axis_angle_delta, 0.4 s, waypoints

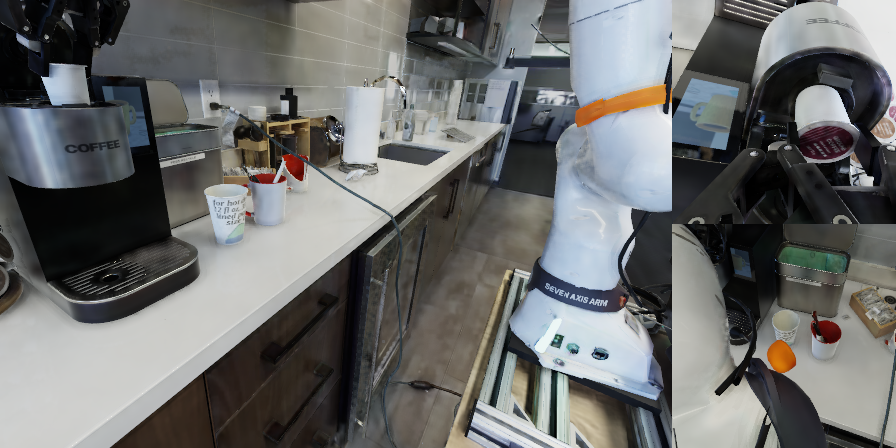R 590 458 340, 38 12 -92, -30 95 0, 44. Camera 80 629 342, 50 -77 -41, -82 -56 6

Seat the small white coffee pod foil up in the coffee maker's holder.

position: 0.4 0.3 -2.2; rotation: 0.72 -0.64 0.27 1.3; gripper: 0.4
